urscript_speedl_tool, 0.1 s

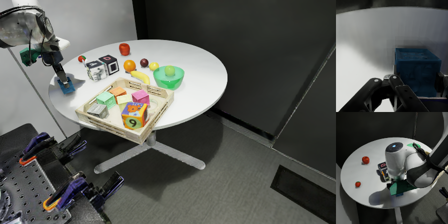R -498 434 699, 1 100 -1, -59 2 81, 48. Camera 480, -1 67 75, 100 2 0

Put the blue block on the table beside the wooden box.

speedl(in_tool([0.000, 0.000, 0.000, -0.03, -0.01, -0.01]), a=5)
rq_move(231)
